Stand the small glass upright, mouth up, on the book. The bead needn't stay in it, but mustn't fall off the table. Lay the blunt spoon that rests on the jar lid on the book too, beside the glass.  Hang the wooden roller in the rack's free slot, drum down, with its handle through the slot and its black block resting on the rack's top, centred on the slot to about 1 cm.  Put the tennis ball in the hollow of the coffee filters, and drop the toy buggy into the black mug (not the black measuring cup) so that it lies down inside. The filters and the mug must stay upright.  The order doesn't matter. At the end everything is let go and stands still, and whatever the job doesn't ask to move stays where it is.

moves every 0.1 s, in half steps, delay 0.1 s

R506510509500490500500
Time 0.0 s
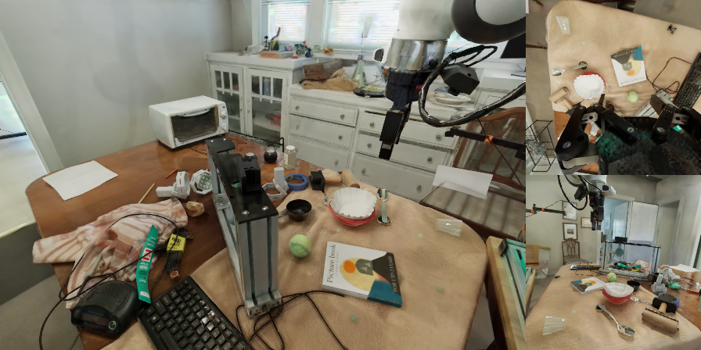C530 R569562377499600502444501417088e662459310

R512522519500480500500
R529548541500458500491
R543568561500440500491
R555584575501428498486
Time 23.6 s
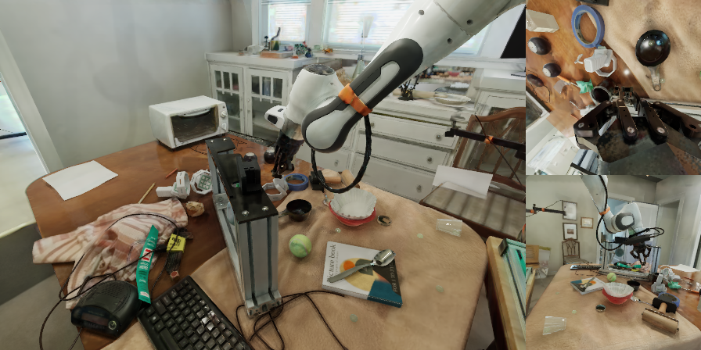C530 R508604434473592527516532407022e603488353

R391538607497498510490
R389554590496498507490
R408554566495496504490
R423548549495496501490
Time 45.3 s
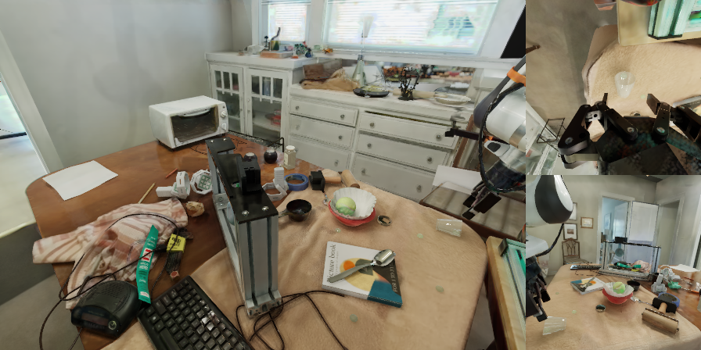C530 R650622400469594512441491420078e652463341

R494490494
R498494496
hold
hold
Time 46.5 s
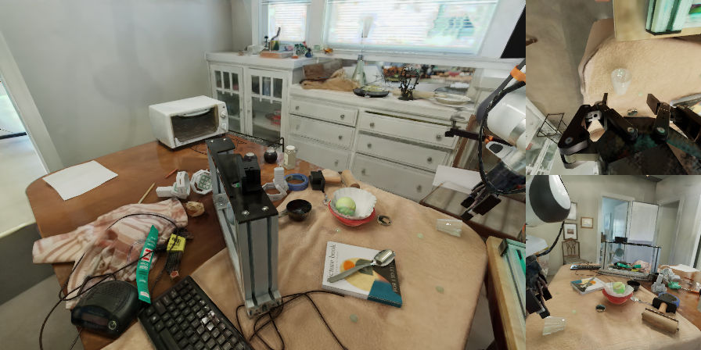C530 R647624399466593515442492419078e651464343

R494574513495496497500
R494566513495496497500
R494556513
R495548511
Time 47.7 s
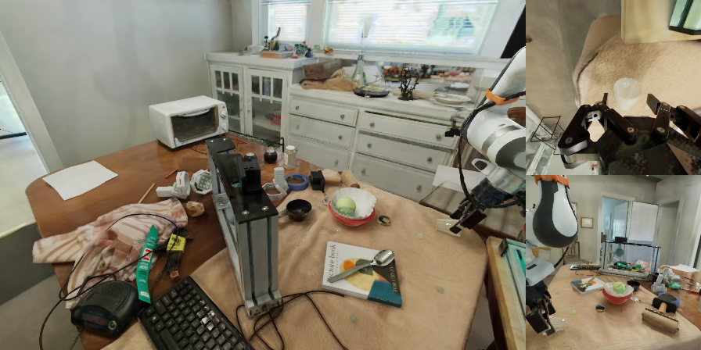C530 R646637401466593513444491418078e647472358

R498518503
R496516502
R496516502498500499460
R496516502498500499460
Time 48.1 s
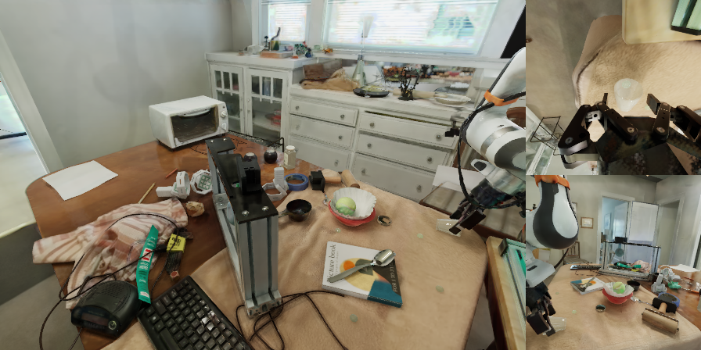C530 R646637401466593513444491418074e646472360

R499516502498500499460
R502512501498500499460
R504508500498500499460
R506506501498500499460
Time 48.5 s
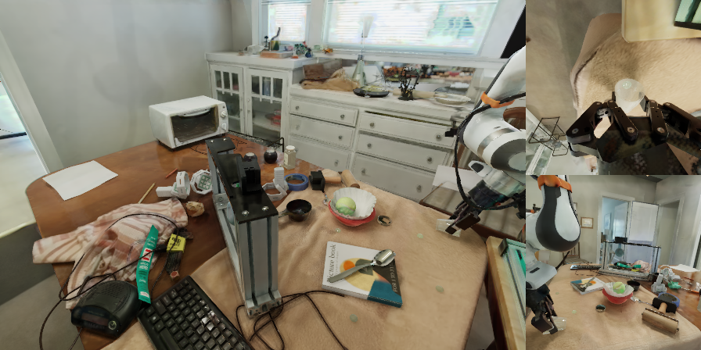C530 R645639401466593513444491418049e646473361

R506506501498500499460
R506506501498500499460
R506506501
R506506501
R506506501
R506506501
R506506501
R504506500
R506506501
R506506501
R506506501
R506506501
R506506501
R506506501
R506498501496500495490
R506490501494500491490
R503470499488500481490
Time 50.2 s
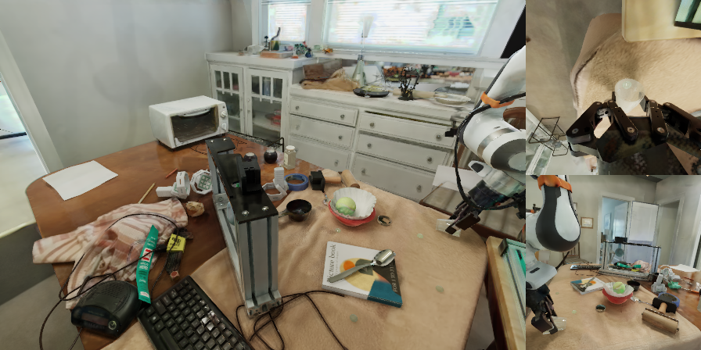C530 R645639401466593512444491418049e646473360

R499452497483502473490
R490434497480502467490
R475420492482502468490
R464410485483502466490
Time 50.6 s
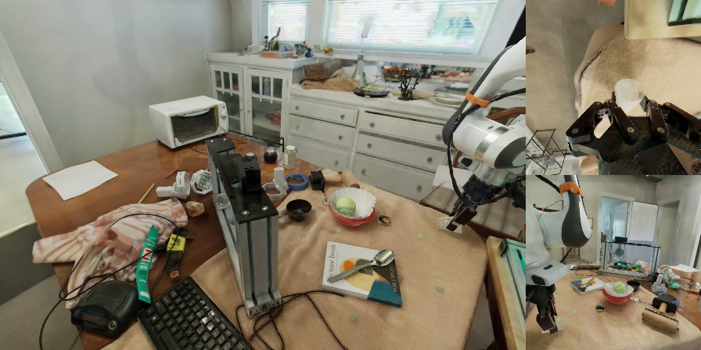C530 R645636403478597503445489417049e643471358

R460406478481504465490
R437406457478506459490e527444378
R411408434471506452490e529450387
R378420400465506446490e509462405
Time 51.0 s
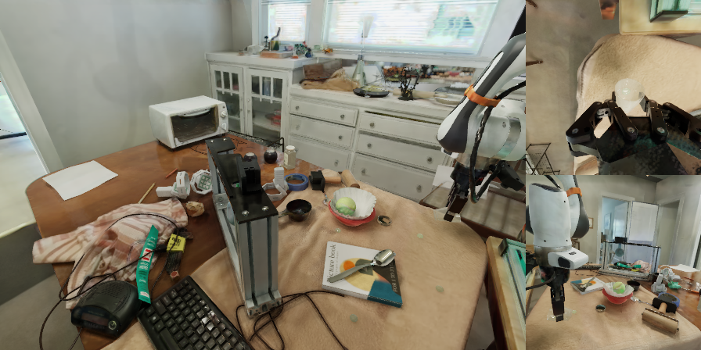C530 R641628403493600494445491417049e641467348

R356432375461506437490e477476425
R341442361462504428490e442494449
R336452361464502424490e408512474
R344464375469500427490
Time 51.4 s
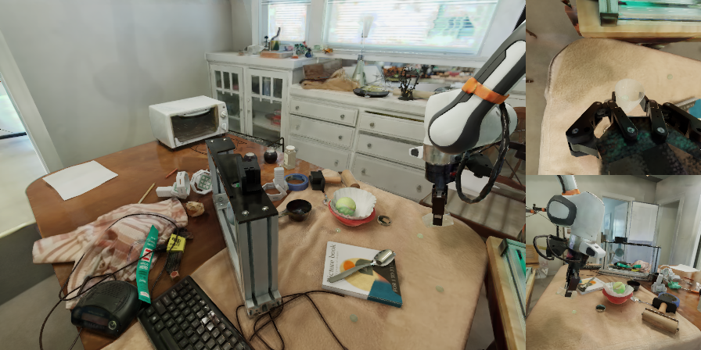C530 R616619384520593471442487419049e634465340

R365478395473500432490
R377490406471502436490
R377494409470504437490
R376504415472504438490
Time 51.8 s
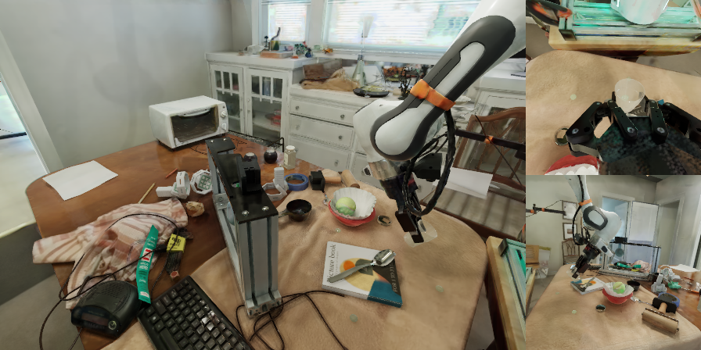C530 R594615365546578457442490419049e617472339

R377512418474502439490
R402536438480502448490
R425556457485502456490
R458556481492502467490
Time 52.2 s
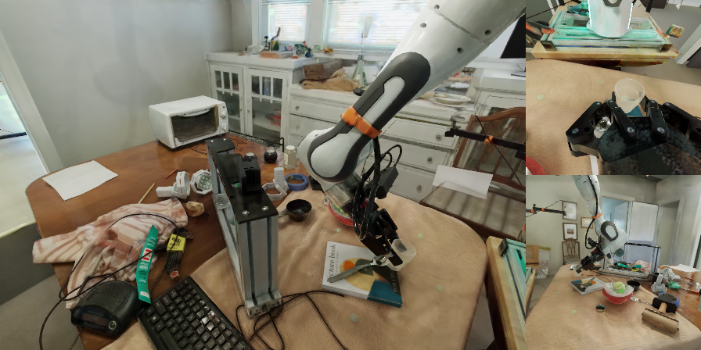C530 R577620351562559448441491420049e598486343

R477546495498502473490
R490520505503504480490
R496498507505504484490
R498482508507504488490
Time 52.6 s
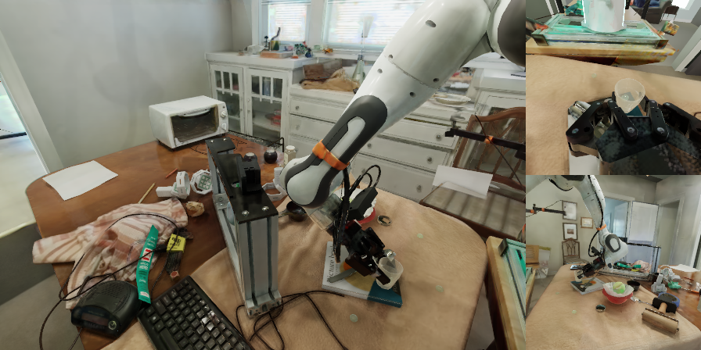C530 R574629350566552445440492420049e590498346

R500476507509504489490
R503476507509504489490
R507478504507504488490
R507480504507502492490
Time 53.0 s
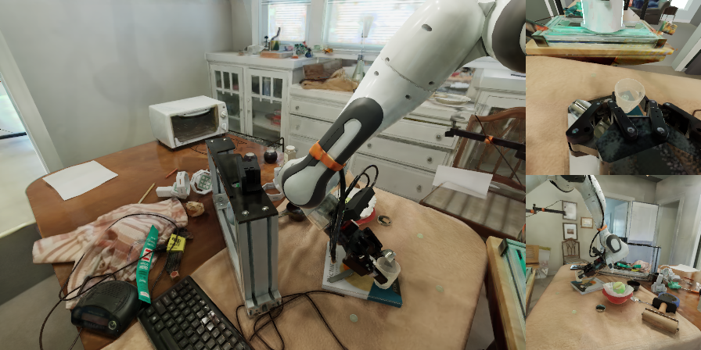C530 R573627350566551445439494421049e589499346

R508486507506500494490
R508490507
R506492506
R507494504
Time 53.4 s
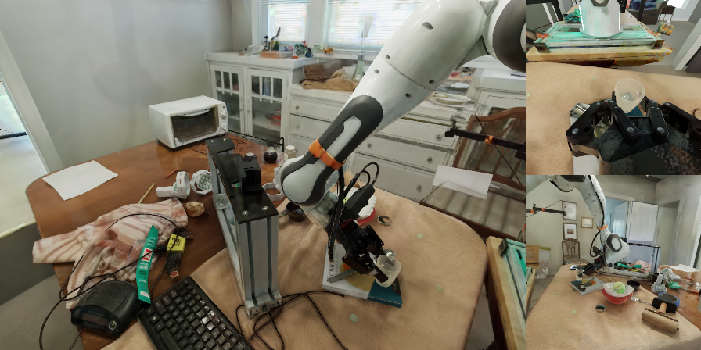C530 R573626350567550445438497422049e589499346

R505498503
R504498500
R505500499
R505500499
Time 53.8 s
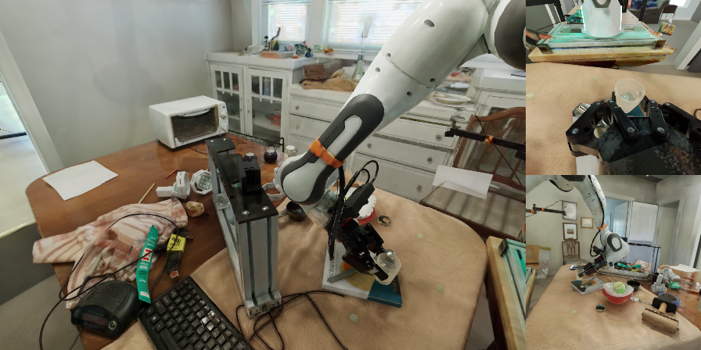C530 R574625351567550446439498421049e589498346

R504500498
hold
hold
hold
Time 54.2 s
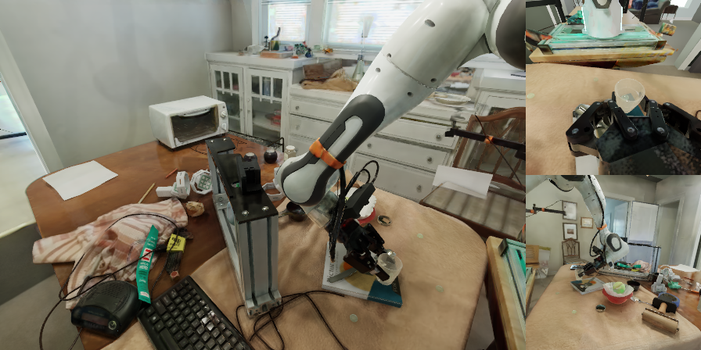C530 R574625350568550446439498421049e589498345

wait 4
R500512500
R500520500
R499526502
R499530502
R497528501
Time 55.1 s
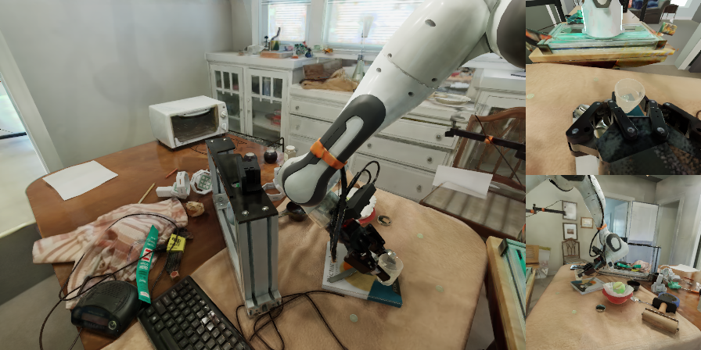C530 R575626350568551447439498421049e589498345

R497530501
R496532502
R495532501
R495530501
